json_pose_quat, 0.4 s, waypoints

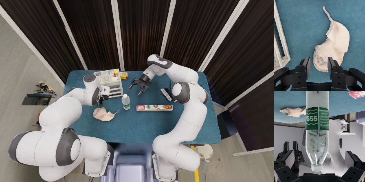R 460 5 167, -76 59 -26, -61 -79 0, 85. L 349 249 171, 0 0 -100, -100 -6 0, 31. Camera -100 -48 1187, 48 3 -87, 6 -100 0
{"right": {"position": [0.460, 0.005, 0.167], "rotation": [0.197, -0.750, 0.256, 0.576], "gripper": 0.085}, "left": {"position": [0.349, 0.249, 0.171], "rotation": [0.002, 0.727, -0.687, 0.000], "gripper": 0.031}}

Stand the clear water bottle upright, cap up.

{"right": {"position": [0.458, 0.005, 0.168], "rotation": [0.197, -0.751, 0.255, 0.576]}, "left": {"position": [0.350, 0.250, 0.170], "rotation": [0.002, 0.731, -0.682, -0.003]}}
